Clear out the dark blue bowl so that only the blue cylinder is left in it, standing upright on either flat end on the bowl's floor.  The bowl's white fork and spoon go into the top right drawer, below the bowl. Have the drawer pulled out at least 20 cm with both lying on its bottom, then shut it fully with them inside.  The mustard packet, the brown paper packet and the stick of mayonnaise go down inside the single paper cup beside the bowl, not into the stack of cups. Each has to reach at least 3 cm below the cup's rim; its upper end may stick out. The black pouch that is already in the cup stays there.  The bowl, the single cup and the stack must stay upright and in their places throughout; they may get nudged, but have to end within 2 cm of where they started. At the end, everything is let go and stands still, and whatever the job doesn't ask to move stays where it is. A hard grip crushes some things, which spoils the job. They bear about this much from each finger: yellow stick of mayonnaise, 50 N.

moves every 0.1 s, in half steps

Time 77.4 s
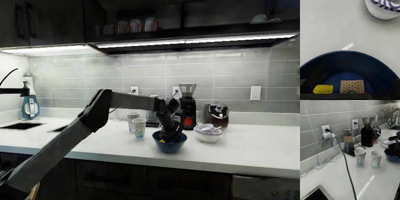C506 R527578399544580540573495431051

R506508506
R504508505
R503508502
R502508501
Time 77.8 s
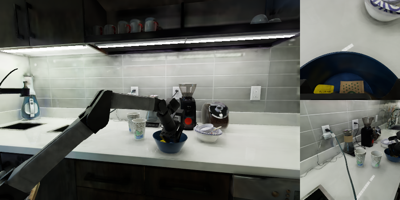C506 R528578400544580541573495431051

R500508500
R498508499
R498508499
R498508499
R498508499
R497508498
R497508498
R497506498
R497506498499500502495
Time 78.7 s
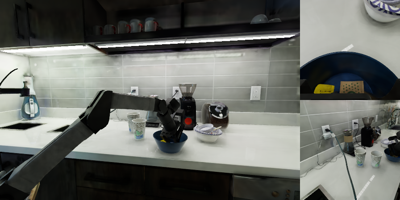C506 R528578400545580541573495431051

R497506498499500502495
R497508498499500502495
R496506495496500502495
R493506496498500503495
